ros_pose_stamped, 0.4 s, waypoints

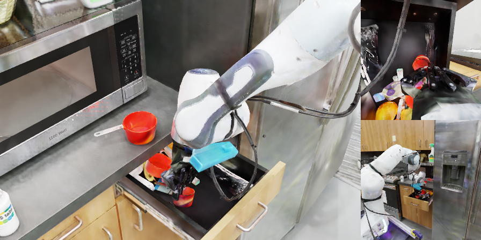R 628 157 -86, -7 28 -96, -3 96 29, 6. Camera 101 603 720, 59 -51 -63, -66 -75 0
pose: {position: {x: 0.6281, y: 0.1566, z: -0.0864}, orientation: {x: 0.023, y: -0.989, z: -0.145, w: 0.034}}
gripper: {position: 0.0061}

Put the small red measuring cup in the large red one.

pose: {position: {x: 0.6412, y: 0.1525, z: 0.0703}, orientation: {x: 0.015, y: -0.996, z: -0.067, w: -0.058}}
gripper: {position: 0.0004}
